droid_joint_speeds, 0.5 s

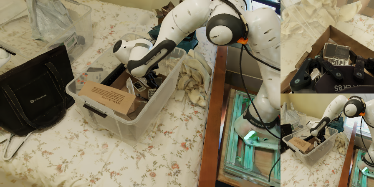R joints -2 41 -1 -99 -20 108 -18, 519 -106 107, -50 -31 -81, -47 88 -5, 74. Camera 282 707 994, 25 -60 -76, -93 -38 -1

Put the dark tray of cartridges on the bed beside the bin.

[0.02, -0.02, -0.02, 0.01, 0.01, -0.02, -0.01, 0.61]
